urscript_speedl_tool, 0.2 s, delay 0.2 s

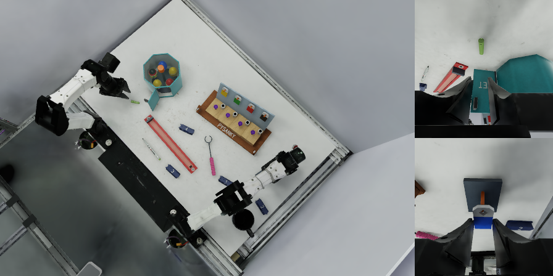R 264 1425 154, 1 100 1, 58 0 -82, 29. L -372 1384 515, 13 99 -4, 22 1 98, 27. Camera 1487, 0 98 22, 100 0 0

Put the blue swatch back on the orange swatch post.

speedl(in_tool([0.000, 0.001, 0.004, 0.01, -0.01, 0.00]), a=5) # right
rq_move(255) # right
speedl(in_tool([0.000, 0.000, 0.000, 0.00, 0.00, 0.00]), a=5) # left
rq_move(178) # left
